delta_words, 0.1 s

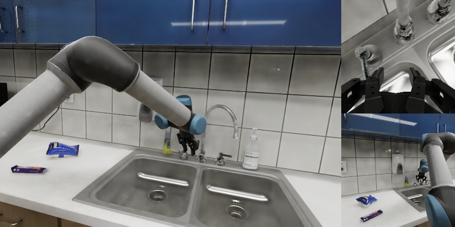R 117 346 922, 19 94 28, 68 8 -73, 45. Camera 429, 1 17 99, 100 -6 0

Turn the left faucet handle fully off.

R left 2 down 2 away 1 tipaway 0 close 1
